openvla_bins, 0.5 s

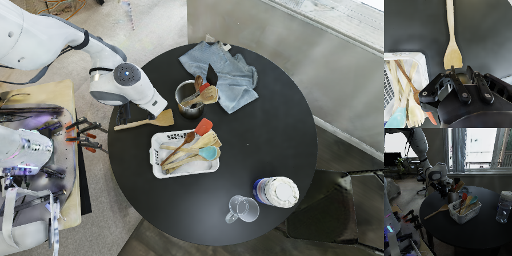R -164 -83 852, 2 18 98, -12 -98 19, 37. Camera 938, 0 -29 -96

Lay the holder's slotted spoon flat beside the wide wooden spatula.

207 98 90 140 211 131 105
